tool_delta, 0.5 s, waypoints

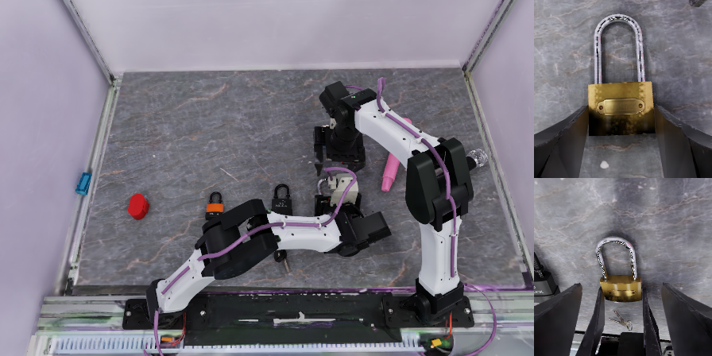R 144 908 506, -10 99 8, 99 10 -1, 73. L 138 959 418, -6 53 85, 100 3 5, 58. Camera 979, -3 88 47, 100 3 0

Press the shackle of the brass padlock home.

R500500500500500500502 L501494506500500500527
